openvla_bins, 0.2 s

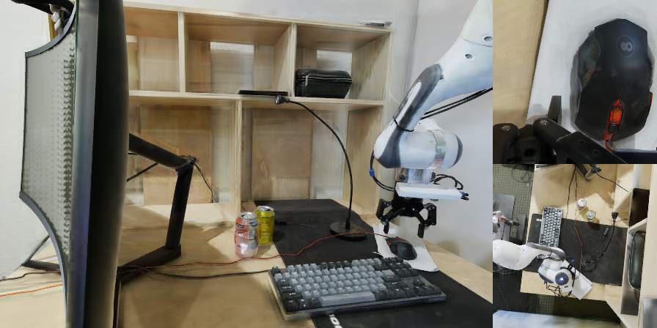R 473 217 720, -2 99 16, -97 -6 25, 88. Camera 363, 2 -99 -14

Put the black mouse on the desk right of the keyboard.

127 140 130 128 127 128 255
